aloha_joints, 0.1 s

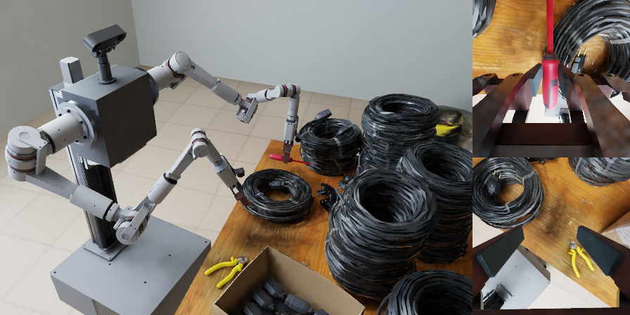R joints 154 -104 -109 -79 23 114 -5, 601 25 218, 34 33 -88, 69 -72 -1, 77. L joints -133 -60 121 -99 -55 117 -52, 596 425 144, -1 -8 -100, 22 -97 8, 25. Torso joints 515. Base. Camera 1108 -938 1133, -40 72 -56, 87 49 0
[-2.326, -1.040, 2.118, -1.736, -0.964, 2.043, -0.914, 0.31, 2.686, -1.822, -1.902, -1.381, 0.395, 1.990, -0.094, 0.98, 0.515, 0.000, 0.000, 0.000]

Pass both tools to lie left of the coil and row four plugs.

[-2.189, -0.920, 2.073, -1.785, -0.966, 1.946, -0.761, 0.00, 2.686, -1.822, -1.902, -1.381, 0.395, 1.990, -0.094, 0.99, 0.515, 0.000, 0.000, -0.006]
